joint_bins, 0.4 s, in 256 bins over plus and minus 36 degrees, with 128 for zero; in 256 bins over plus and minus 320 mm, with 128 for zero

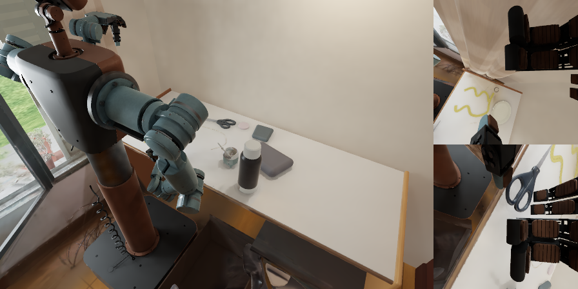R joints 108 -90 -24 48 -81 -78 -52, 266 -39 46, 10 2 -99, -99 -5 -10, 53, tips -68 -68 111, -86 -137 119, -60 -141 115, -14 -82 62, 5 -92 53. L joints -132 -97 -75 129 -139 92 -1, 461 400 499, -3 1 -100, 68 74 -1, 147, tips -81 47 121, -118 210 87, -92 222 82, -12 82 61, 8 92 53. Camera -352 -734 928, 63 40 -67, 54 -84 0

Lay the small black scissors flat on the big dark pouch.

130 131 129 131 128 129 128 82 128 128 128 128 128 128 128 128 128 128 128 128 128 128 128 128 128 128 128 128 128 128 254 128 128 128 128 128 128 128 128 128 128 128 128 128 128 128
